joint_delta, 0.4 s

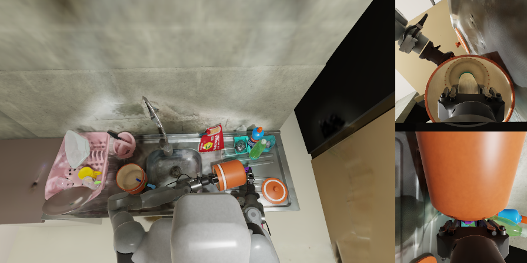R joints 67 -66 -140 129 -73 -20 -14, 378 -356 200, 90 -19 -38, 40 9 91, 33. L joints 27 -61 57 -90 83 7 -22, 350 -216 198, 22 -98 0, 47 11 -88, 48. Camera 31 -9 1378, 47 -3 -88, -4 -100 1

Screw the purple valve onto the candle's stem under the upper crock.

R500501499501503504501488 L500498501498502501502492
